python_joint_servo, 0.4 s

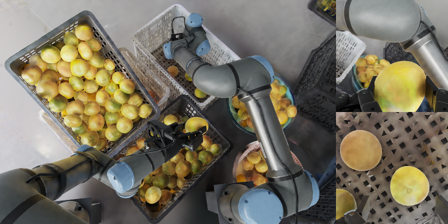R joints -76 -170 -48 -53 95 -80, 826 -232 91, -4 8 -100, 100 5 -3, 87. L joints -125 -104 -147 52 67 -34, 275 -155 579, 50 -81 -30, -55 -57 62, 60. Camera 93 5 1332, 30 -9 -95, -10 -99 6
right.servo_j([-1.334, -2.968, -0.840, -0.925, 1.656, -1.395])
right.gripper.move(0.087)
left.servo_j([-2.177, -1.817, -2.564, 0.906, 1.173, -0.586])
left.gripper.move(0.060)

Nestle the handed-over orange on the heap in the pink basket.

right.servo_j([-1.349, -2.812, -0.977, -0.958, 1.739, -1.250])
right.gripper.move(0.088)
left.servo_j([-2.176, -1.818, -2.565, 0.906, 1.173, -0.585])
left.gripper.move(0.020)
